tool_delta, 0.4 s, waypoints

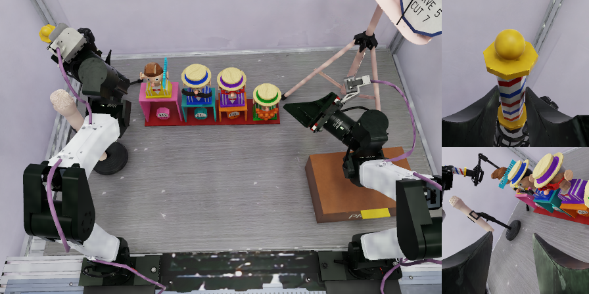R 152 721 513, -71 -10 69, 35 80 48, 43. L -390 574 601, -78 -26 57, 62 -30 72, 27. Camera 957, -3 87 49, 100 4 0

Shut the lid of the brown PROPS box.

R500500500500500500499 L484502502500498503473
